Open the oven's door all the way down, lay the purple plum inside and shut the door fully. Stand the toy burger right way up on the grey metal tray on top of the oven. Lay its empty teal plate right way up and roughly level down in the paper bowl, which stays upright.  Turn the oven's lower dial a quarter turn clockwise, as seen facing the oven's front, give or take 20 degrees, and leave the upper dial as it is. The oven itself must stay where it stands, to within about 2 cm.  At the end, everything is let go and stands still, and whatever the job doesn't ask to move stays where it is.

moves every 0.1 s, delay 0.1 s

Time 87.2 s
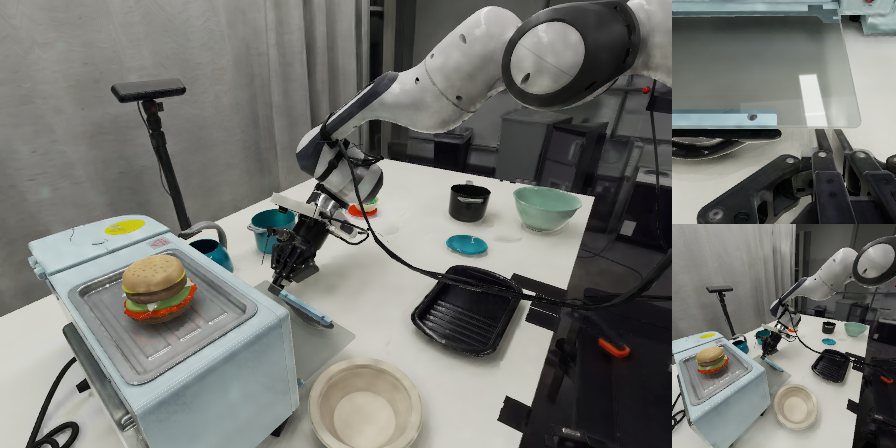C527 R463616405448563443426500567009e570506374

R496447495
R494437488
R492434479
R489438468
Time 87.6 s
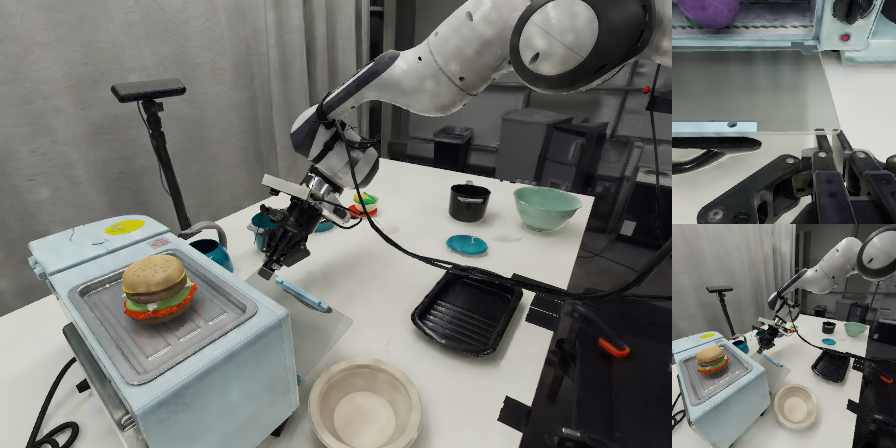C527 R459606406446563444427498569009e570502373

R487444461498498499500
R485455458498498499500
R485465459
R489476466
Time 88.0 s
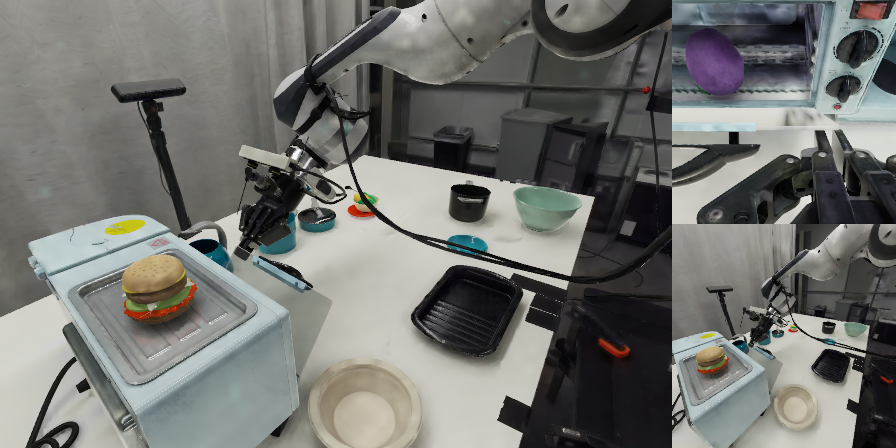C527 R450587397445562443427498568009e570492367

R488483467
R485486468
R489490475
R490490478
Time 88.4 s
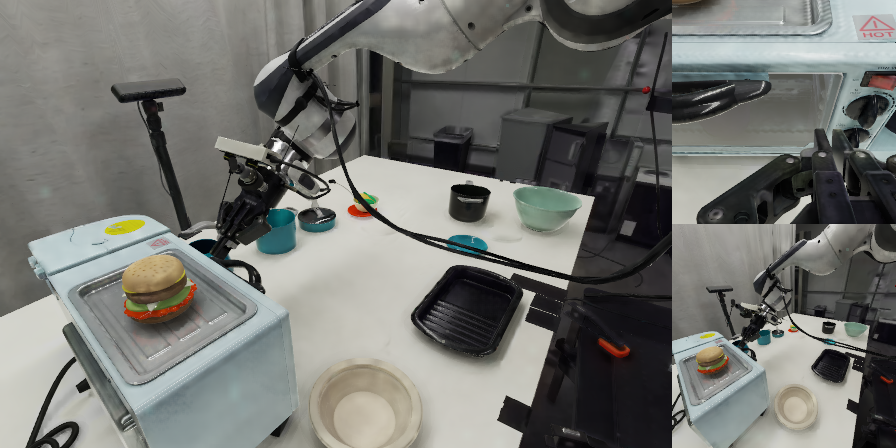C527 R444582387446562442427499568009e568490363

R491490481
R494492487
R497494491
R500495496
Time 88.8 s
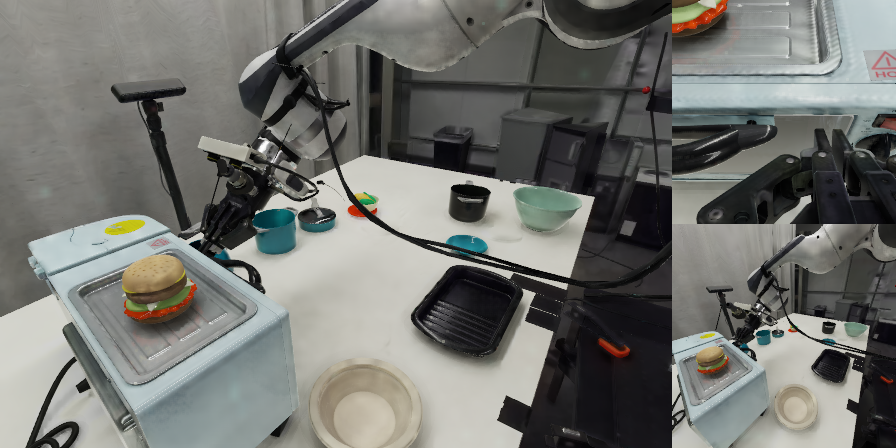C527 R440580382447562443427500568009e567489361

R501496497
R506500510495500504510
R511504524491500508510
R513506530489500510507
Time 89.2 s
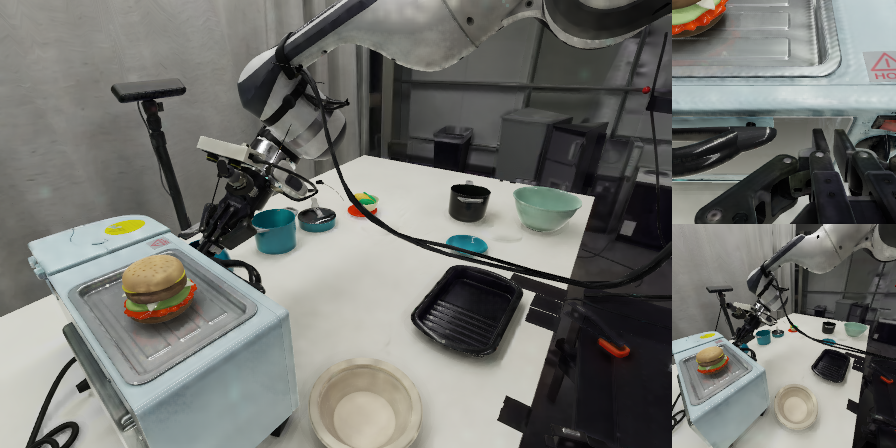C527 R440580382447562443427500568012e567489361

R512513536485499514507
R507519538483499517507
R496527532481499520512
R487532526481499521506
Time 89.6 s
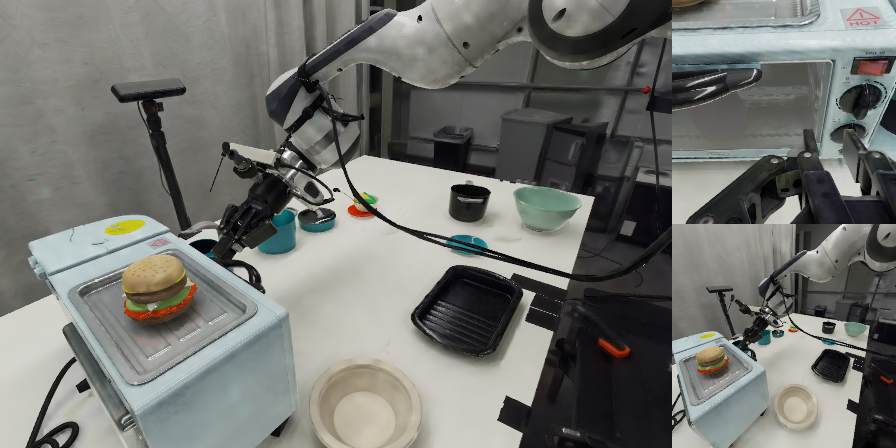C527 R445585392442551437427502569026e569497369

R484525518485500518505
R478520509488500516500
R476512502491500514500
R476505499493500512500
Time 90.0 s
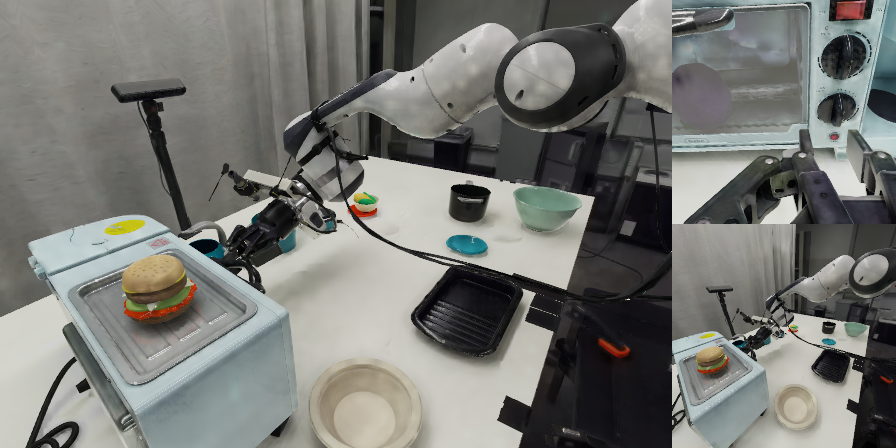C527 R443596395437535431427504568031e569516376

R480502501495500510500
R484500500496501508500
R486498499496501507500
R489496499496501505500
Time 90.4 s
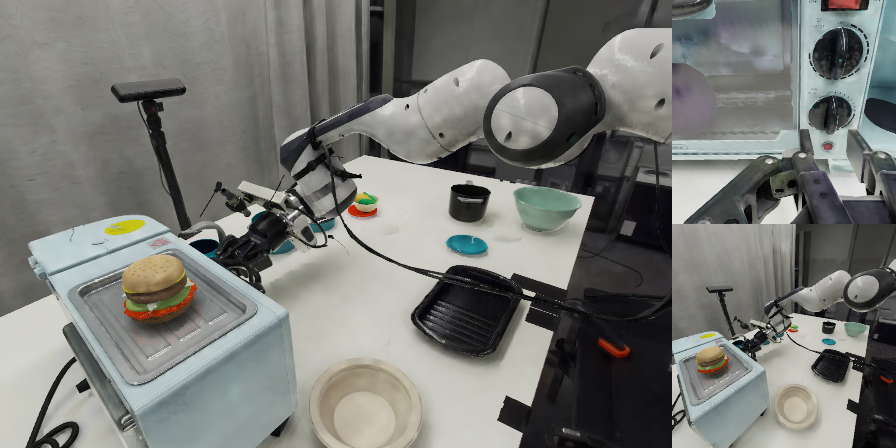C527 R438599393436529429426501568031e567527375

R490495499497501505500
R491495499497501504500
R492495499497501504500
R492496499497501503500
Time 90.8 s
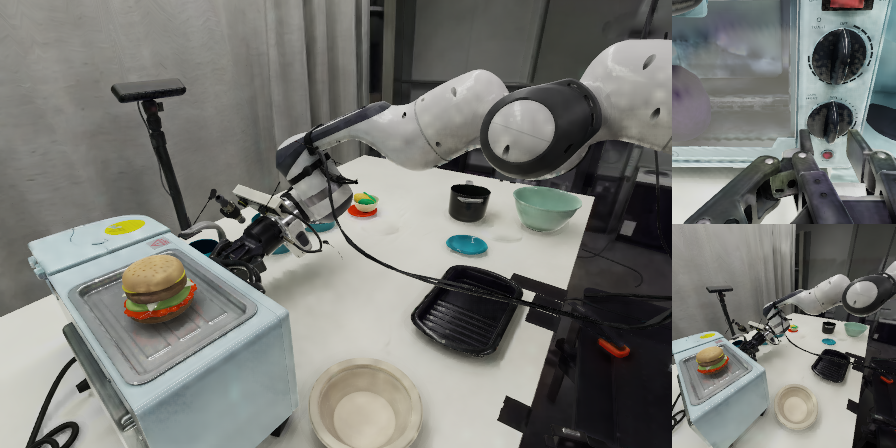C527 R435600391436528429426500567031e566530373

R494496501497502503500
R496496503497502503500
R497495505497502503500
R497495507497502503500
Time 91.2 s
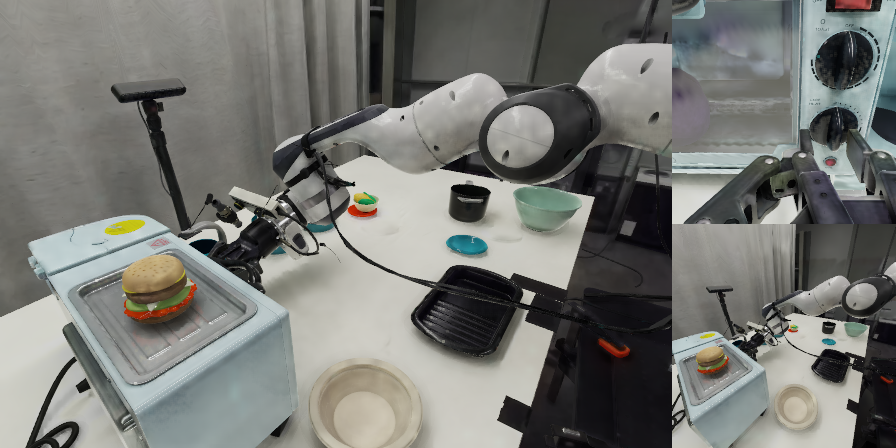C527 R434600390436528428426500567031e565531373

R497495507497502503500
R498495506497502503500
R499496505497502503500
R500496503498501502500
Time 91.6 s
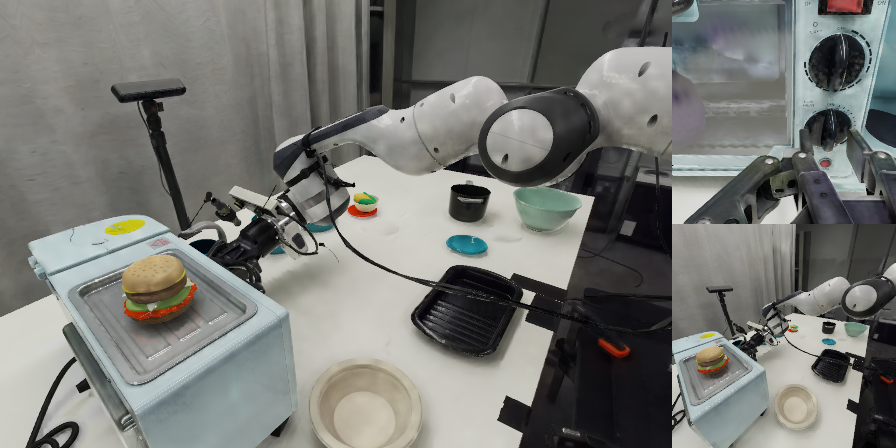C527 R433599390435527429426500568031e565532372

R501497503
R502497502
R502498501
hold
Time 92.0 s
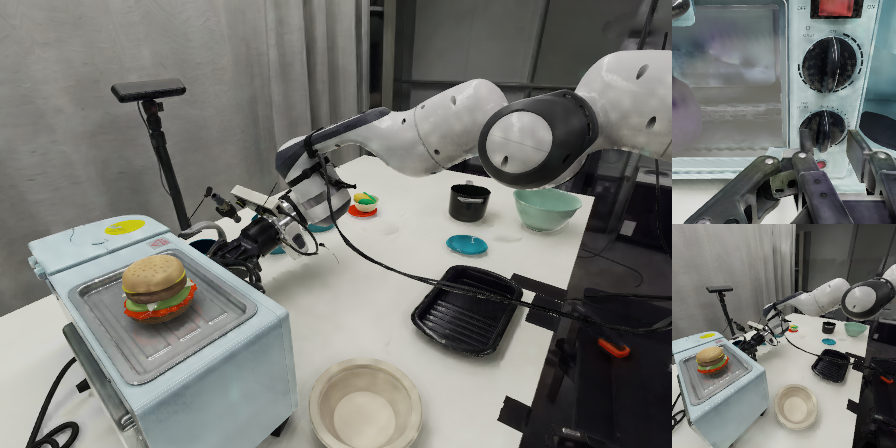C527 R433599391434525429427500569031e566533373

hold
hold
hold
hold
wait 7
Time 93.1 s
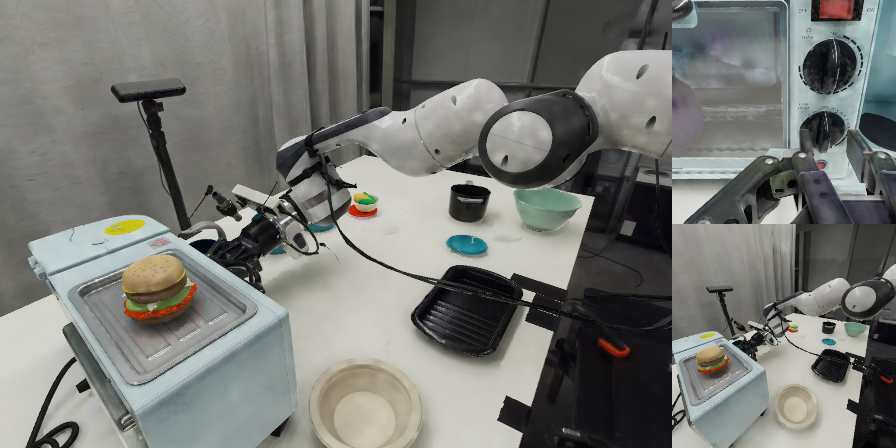C527 R433599392434524429427500568031e566533373

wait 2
R498501497
R496502495
R495502494
R495502495500500500468
R496502498500500500468
R497502500500501500472
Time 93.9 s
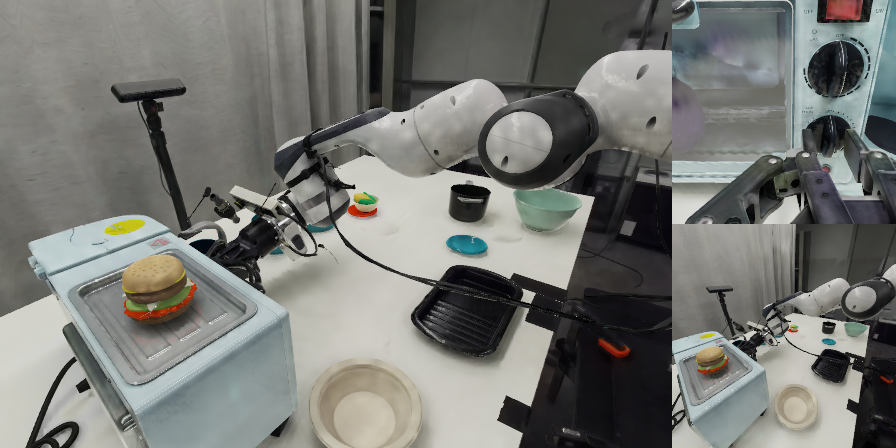C527 R433599390434524429426500568027e565533372

R498502502500501500482
R499502500500500500491
R499502500500500500491
R499502500500500500491
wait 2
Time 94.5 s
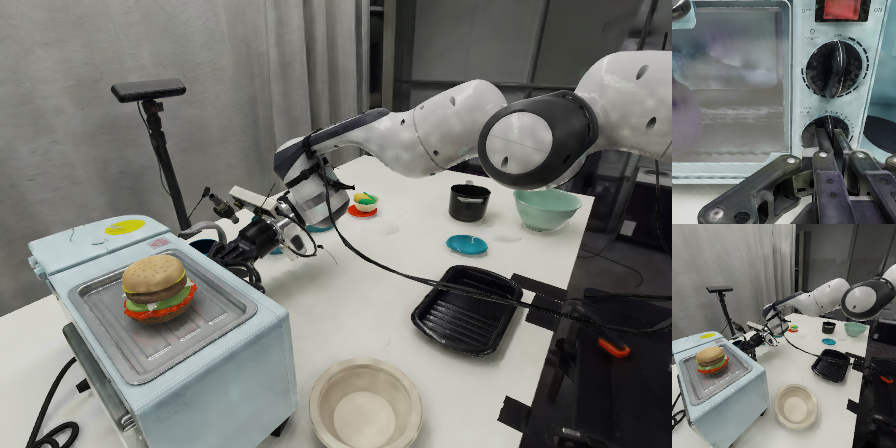C527 R432599390434524429427500568008e565533372

hold
hold
R499502500490504488491
R499502500480507478491
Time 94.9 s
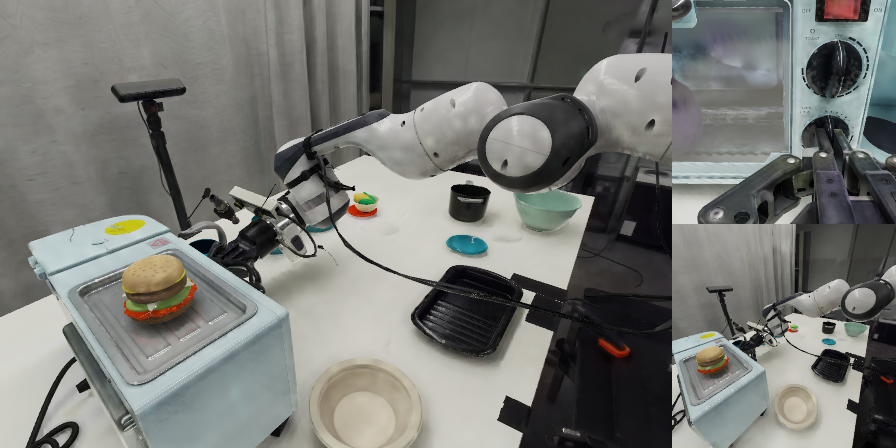C527 R432599390434523429427501568008e565534372

R499501500468512463491
R499501500459515454491
R499501500454517448491
R499501500451518445491
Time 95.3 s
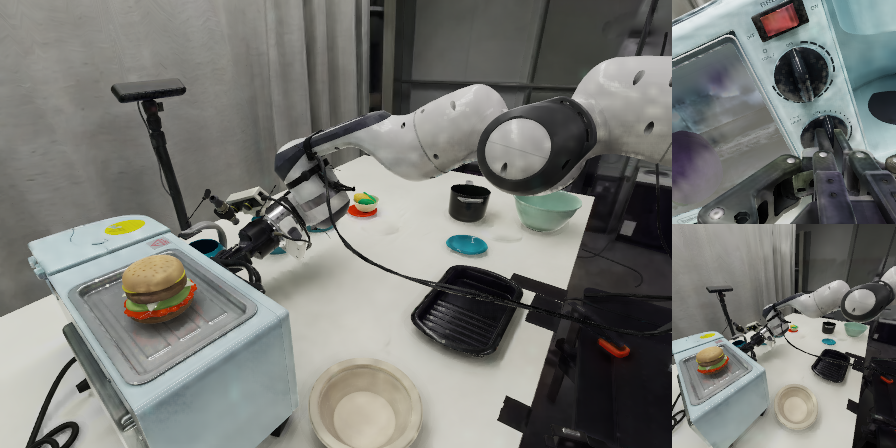C527 R432599390434523429442545568008e565535372

R499501500451518446491
R499501499451518446491
R499501499457516452491
R500501499463514458491
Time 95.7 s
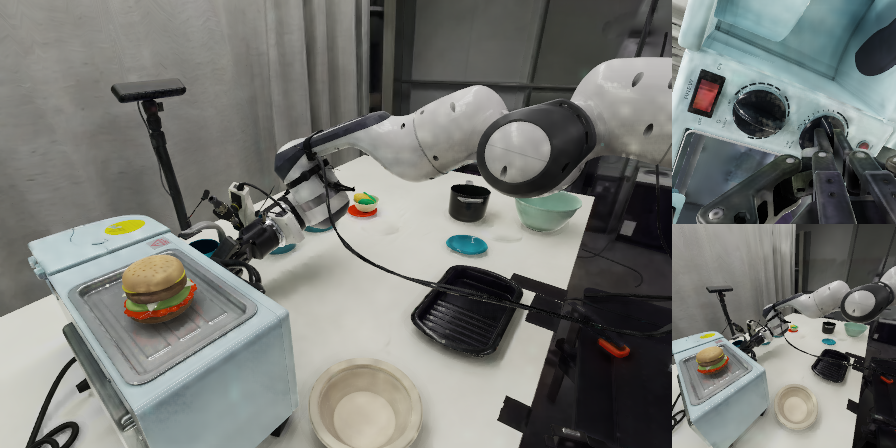C527 R432599390434523429490591539009e565536372

R500501499476509472521
R500500499486506483521
R500500499493503491520
R499498500496502496511
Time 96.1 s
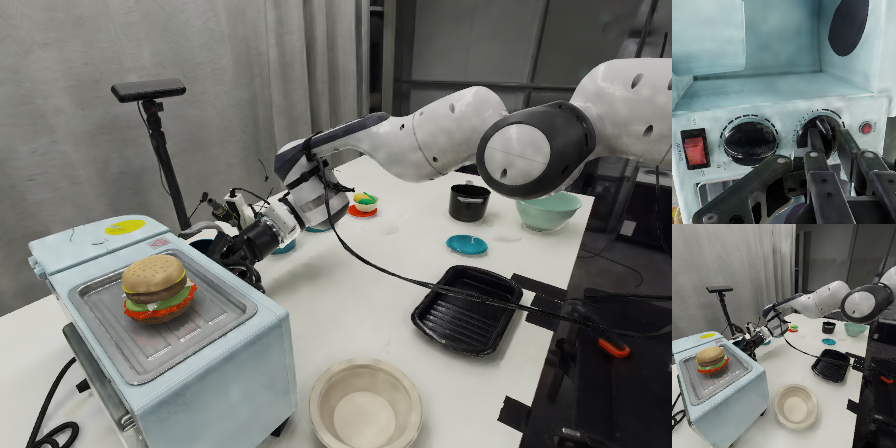C527 R433600390434524429518597516023e565536371

R499496501498501498500
R499496501
R499496501
R499496501
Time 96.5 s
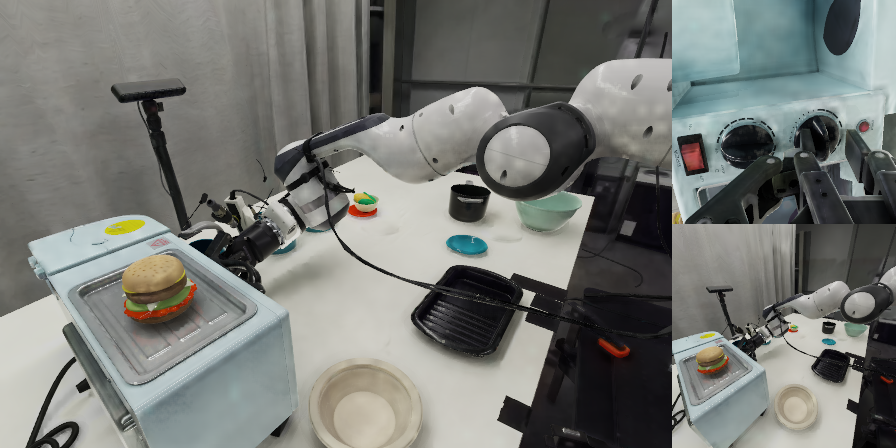C527 R433601390434524429521597513029e565536371

R499496500
R500496500
R500497500
R501498500
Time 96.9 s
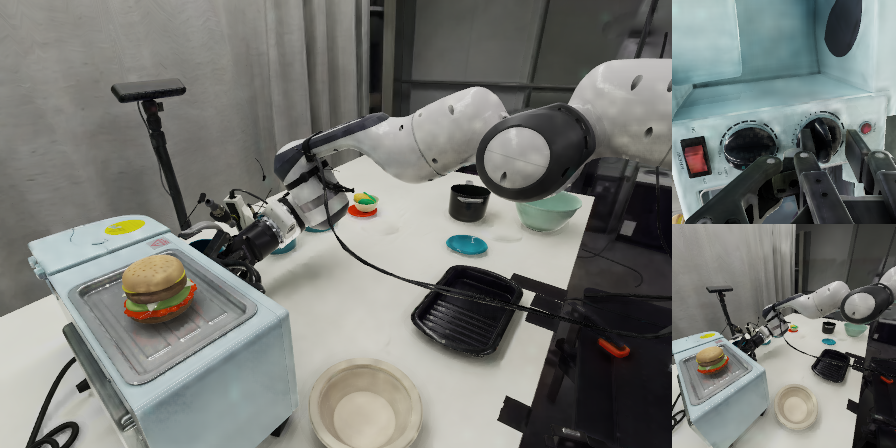C527 R432600390434524429521597513029e565536371

hold
hold
hold
hold
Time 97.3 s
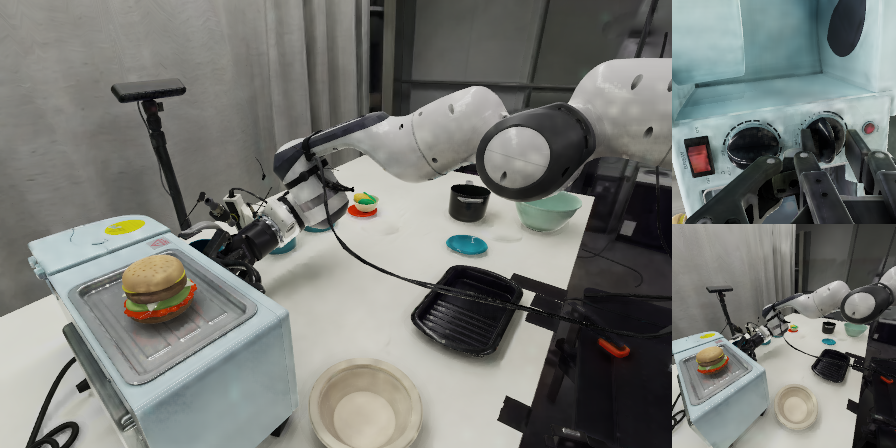C527 R432600390434524429521597513029e565536371

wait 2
R508500507
R515499513
R529493512506496499500
R540487508510491500500
R540485503512490500500
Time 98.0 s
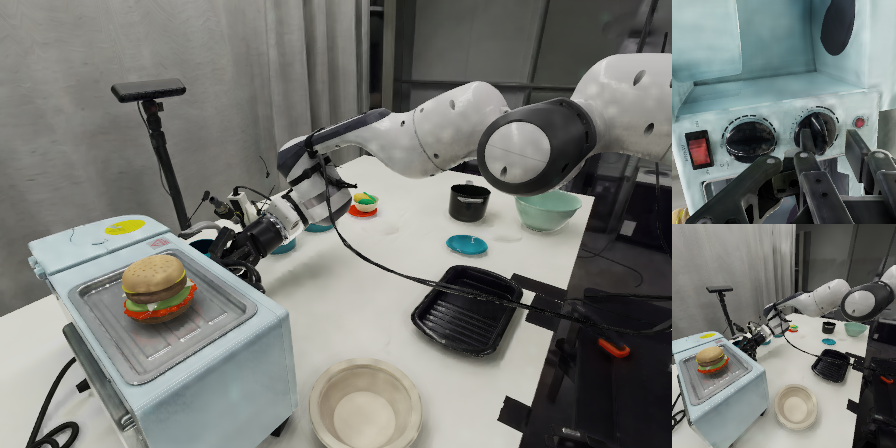C527 R435599393435526429522596515029e566533373

R546486502514488500500
R550490502516487500500
R551494502516486500500
R554495503516486500507
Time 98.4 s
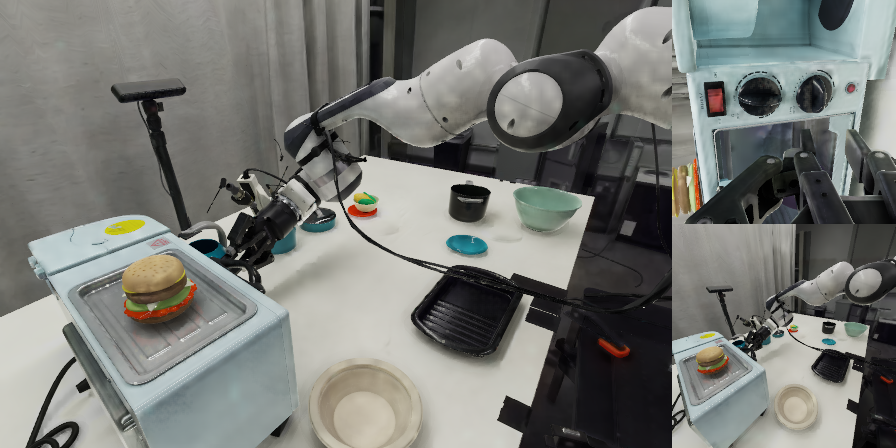C527 R446595396441535427520594529029e568519376

R555495504516485500507
R552495503515486501505
R552494503515485501500
R553493503515485501500
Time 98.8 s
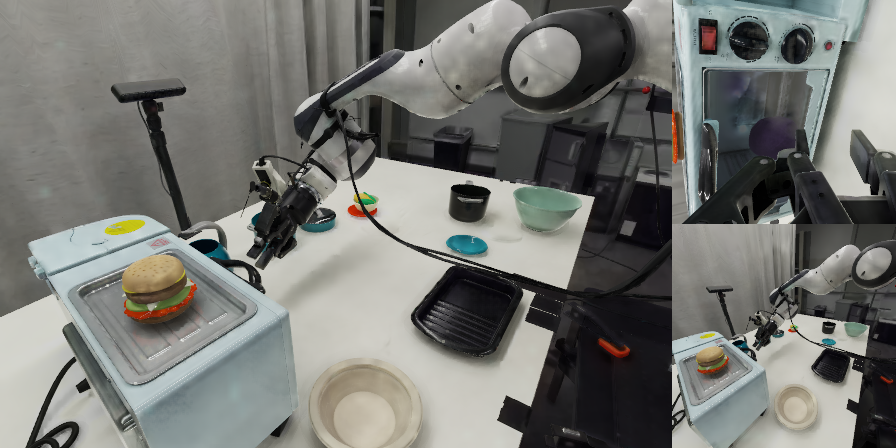C527 R458594400449545427518589542036e571508377

R550494501515485501500
R551493502515485501506
R551493502516484501506
R549493501515484501500
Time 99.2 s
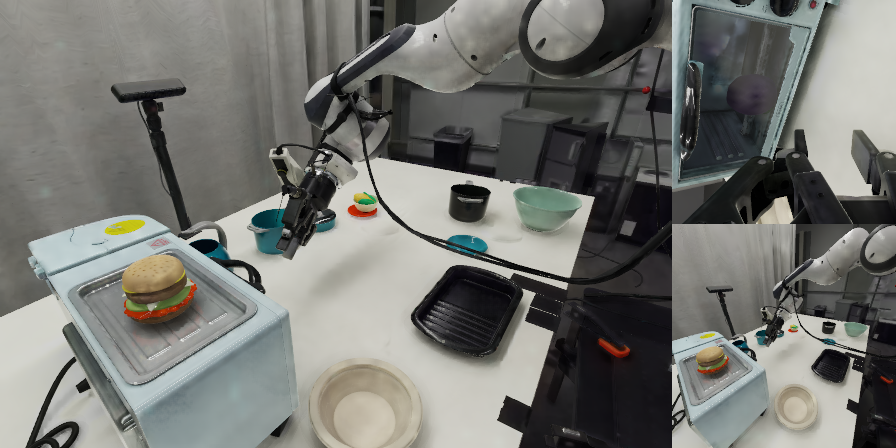C527 R473591404459557429512581558040e575497376

R549494502515484501500
R550495502515484501500
R548496502515485501500
R548498504516485502505
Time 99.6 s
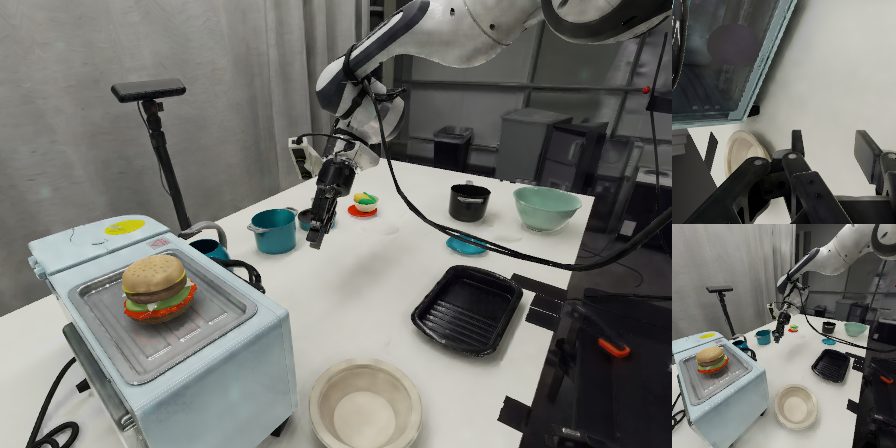C527 R486589408467566432506573568042e578488373

R547500505516485502505
R548501506517484502500
R548503507516484501500
R547504508516484501500
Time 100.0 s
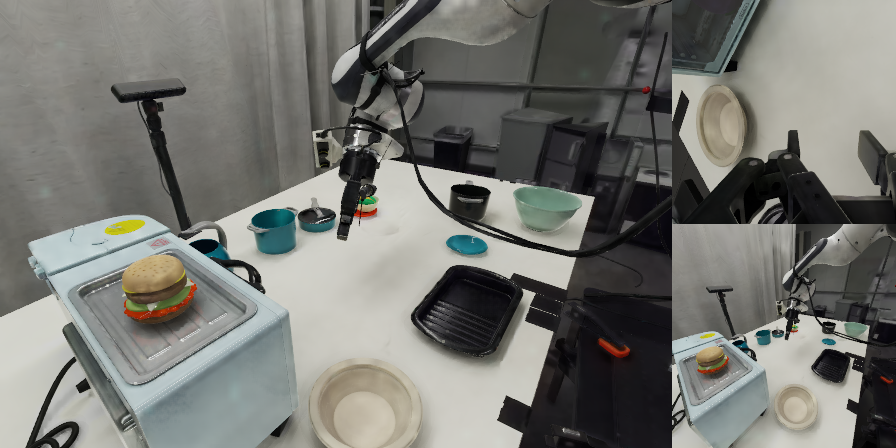C527 R502588412475575439497562578048e583479370

R546505508516484501500
R532504504513487501500
R531505504512487501500
R533507506513486501500
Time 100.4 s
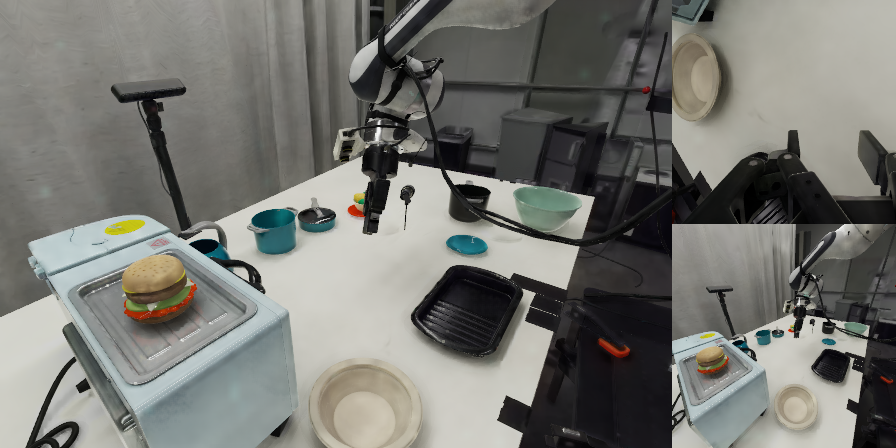C527 R515589417481582446490553584048e587472367

R538509509514485501500
R529507506511487501500
R530507506511487501500
R531507509512486501500
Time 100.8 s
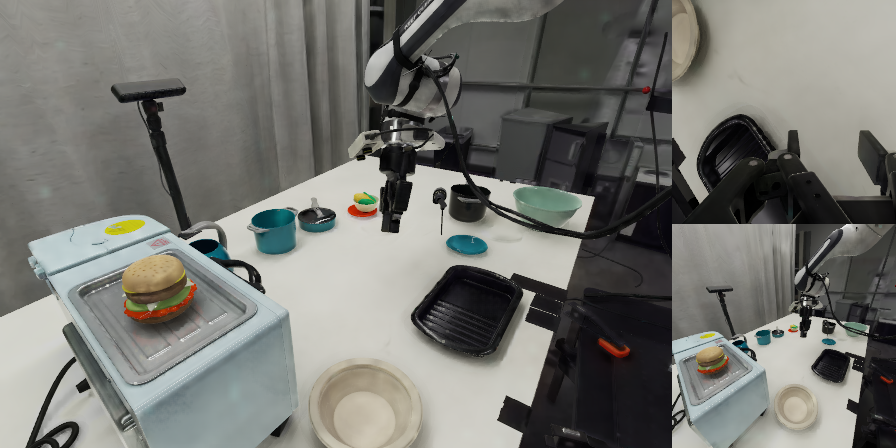C527 R526590420485587453484544588048e590468364

R536509512513485501500
R527507507511487501500
R528506508511487501500
R530506510511486501500
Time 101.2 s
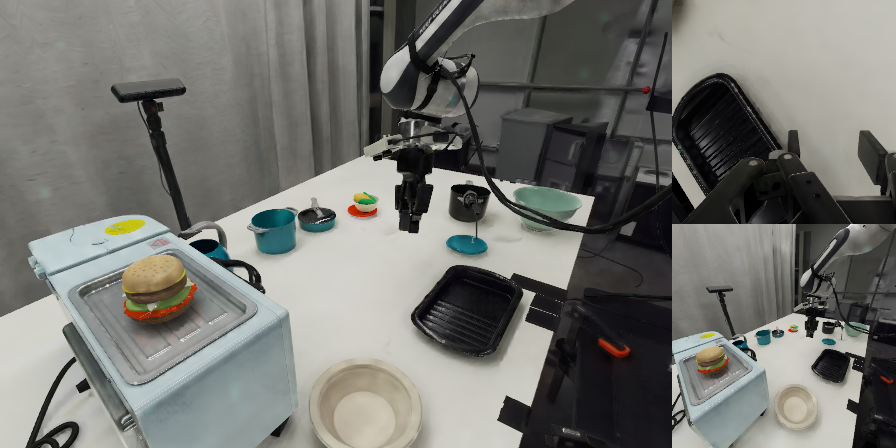C527 R537593425488591461478536591048e593465363

R536507513513485501500
R527505509510487501500
R528505509510486501500
R530505511511485501500
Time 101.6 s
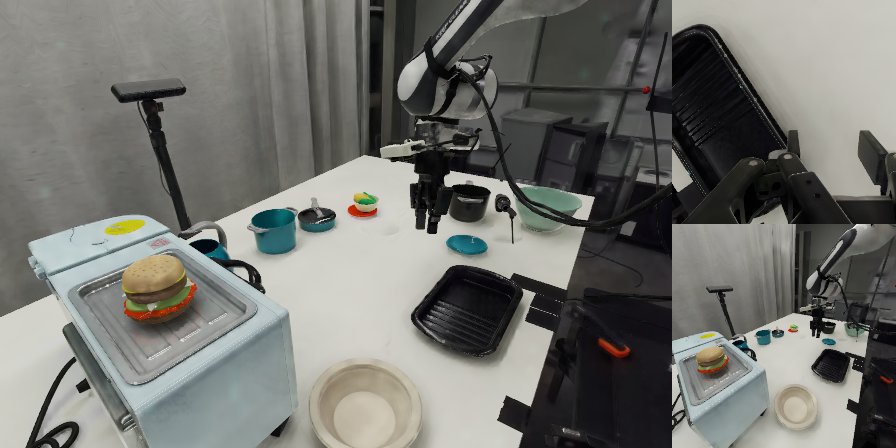C527 R546595428491594468472529592048e595463361

R535506514513484501500
R526504510510486500500
R527504510510486500500
R528504512511485500500
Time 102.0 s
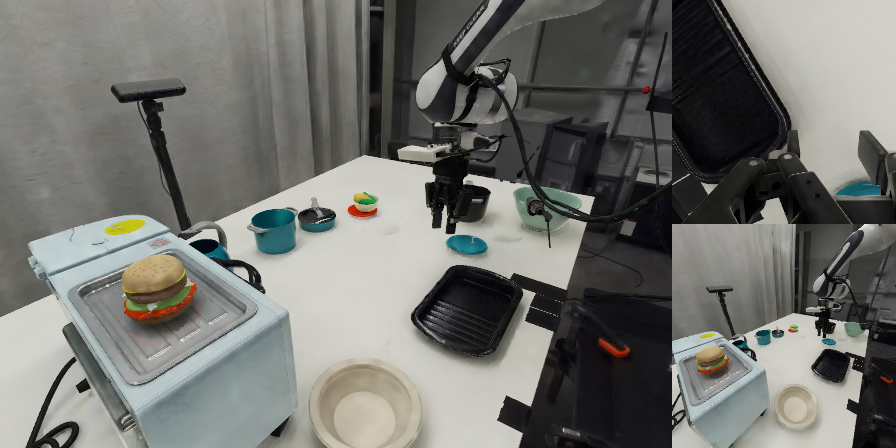C527 R559597433494597476465520592048e598460360

R533505516513484500500
R524504511510486500500
R526503511510485500500
R527503513511484500500
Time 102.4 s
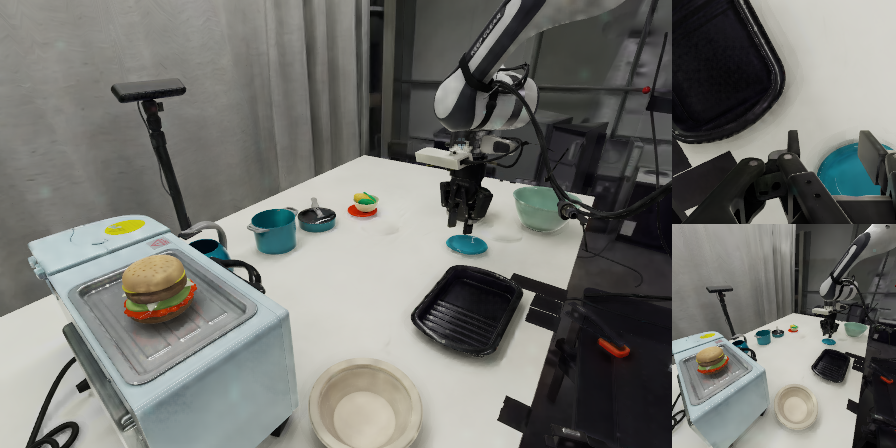C527 R569599437496599485459512590048e601459359

R532504517512483500500
R523503512509486500500
R524506513509486500500
R524509515510485500500
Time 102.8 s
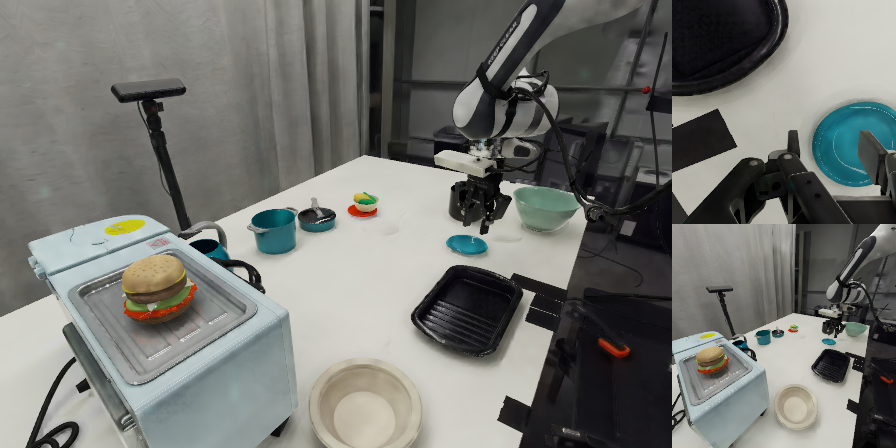C527 R580601441497600493453504588048e604458360

R524511515511484500500
R516520512509486500500
R505527509506488500500
R494530507504490500500
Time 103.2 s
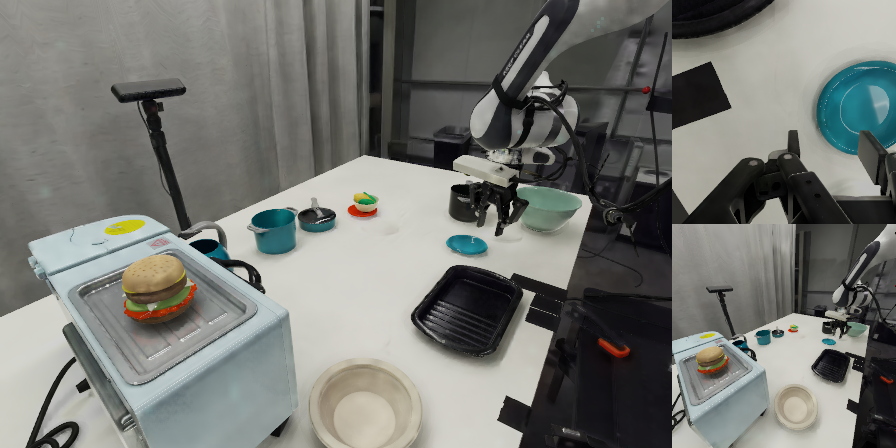C527 R590605444497600501447498585048e605458361

R487531506502491500500
R485529506502492501500
R484526508502492501500
R485521509502493501500
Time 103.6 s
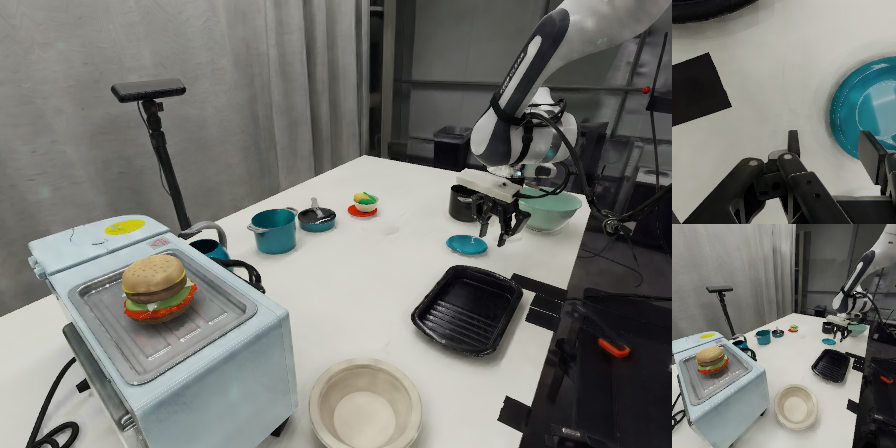C527 R591612443498600502445497584048e604461365

R485518510501493501500
R484516510501493502500
R483516511502493502500
R483516510502493502500
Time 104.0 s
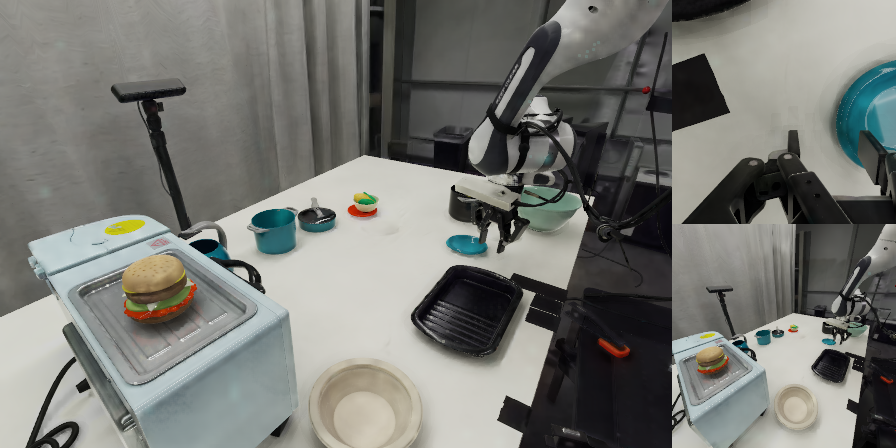C527 R592615443499600502445497584048e603463367

R484515510502493502500
R483512509501493502500
R483510510501493502500
R483507510501493502500
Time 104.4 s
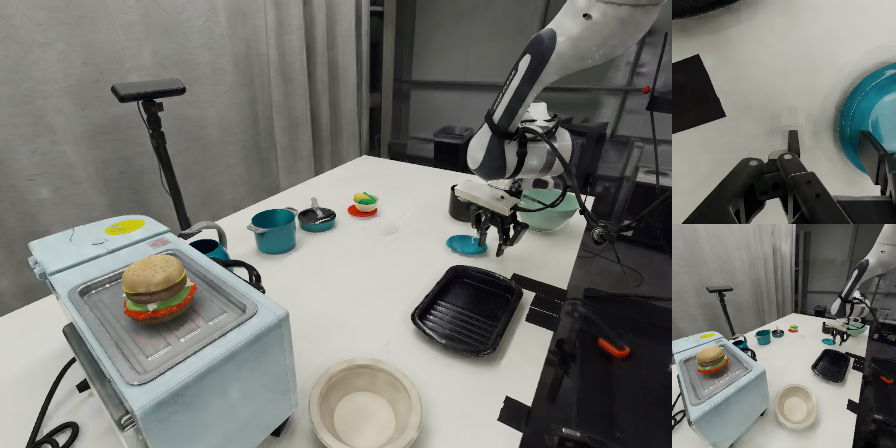C527 R592618443499600503445497584048e602465368

R483506509501493502500
R483506508501493502500
R484507508501493502500
R486506507501494501500
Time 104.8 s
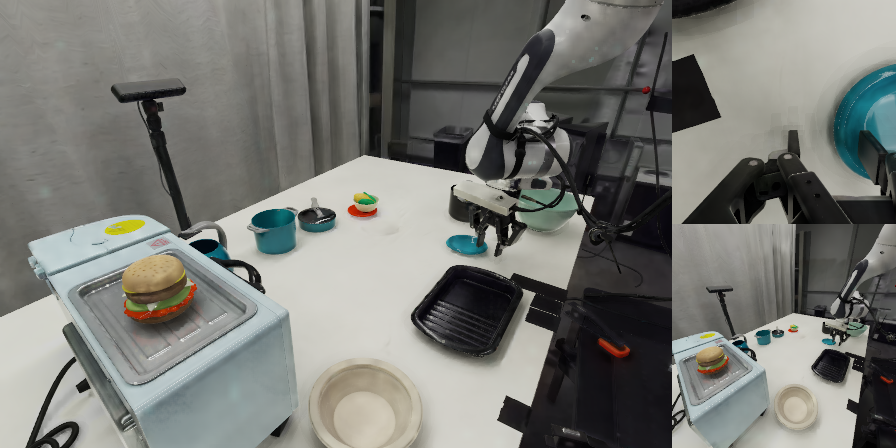C527 R590618444498600503444497583048e602465369

R492505506501496501500
R496504504
R499501502
R501499500
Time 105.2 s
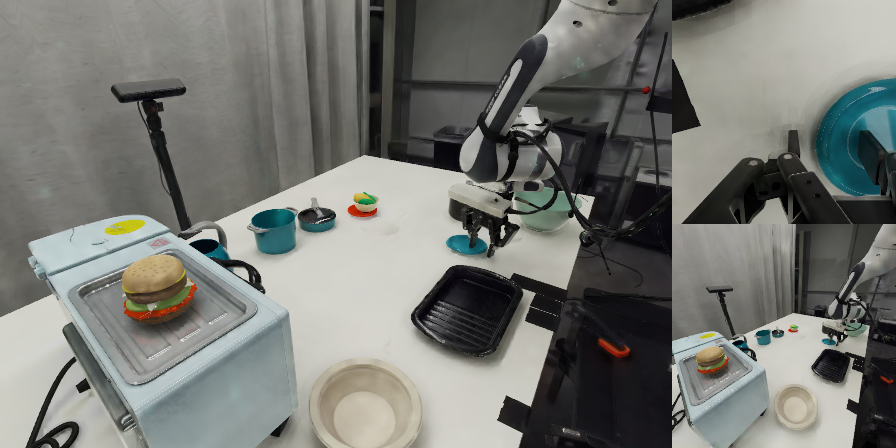C527 R587620446497600504440495580048e602467371

R501498499
R500498498
R500498498
R500498498
R500498498
R500498498
R500498498
R500498498
R500498498
R500498498
R500498498
R500498498
R500498498
R500498498
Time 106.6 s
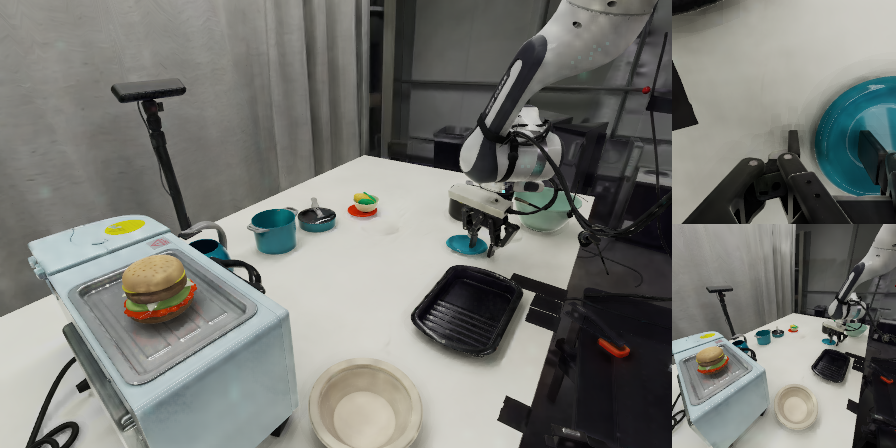C527 R588620446497600504440495580048e602467371

hold
hold
hold
hold
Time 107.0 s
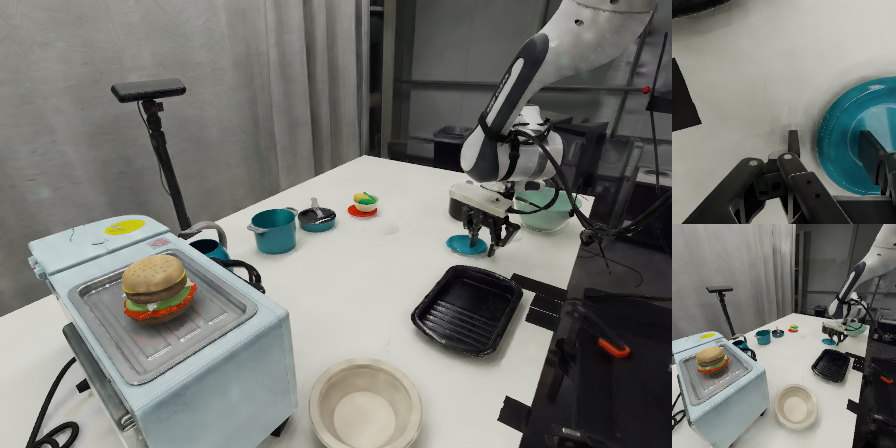C527 R588619446497600504440495580048e602467371

hold
R499503500500500499486
R498504501500500499486
R498504501500500500460
R499504502500500500465
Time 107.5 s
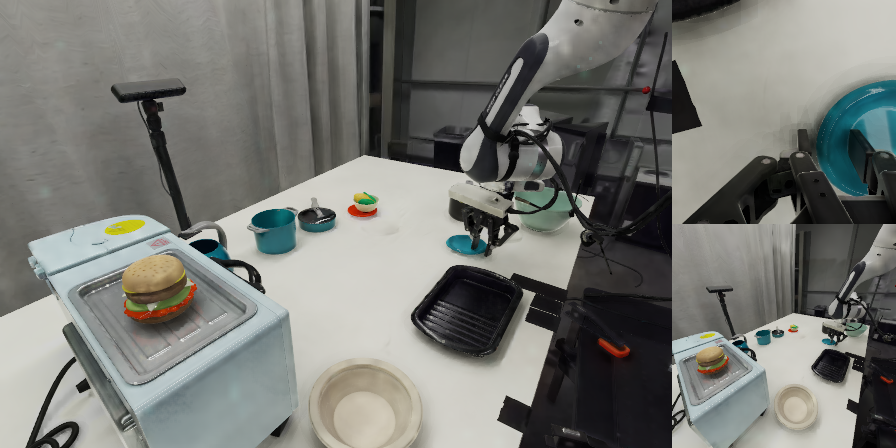C527 R587619446497600504440495580034e602467371

R501504502500501499466
R501504502500501499475
R501504502500501499482
R501504502500501499482
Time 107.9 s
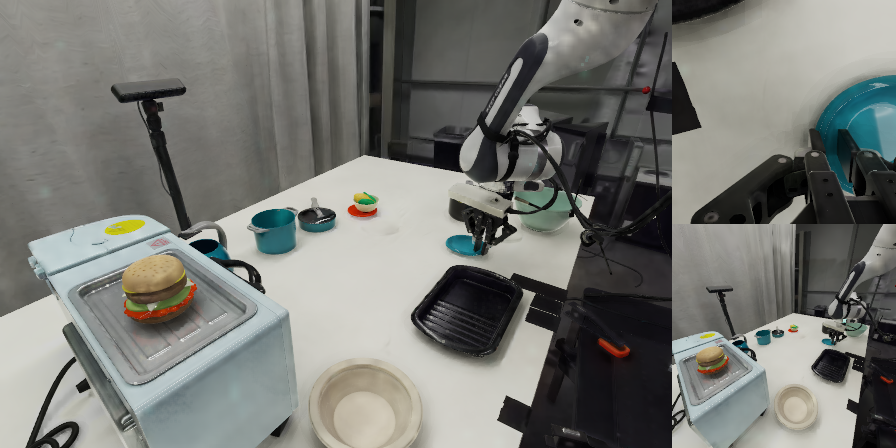C527 R587619445497600504440495580017e602467370

R501504502500501499482
R501504502
R501504502
R501504502
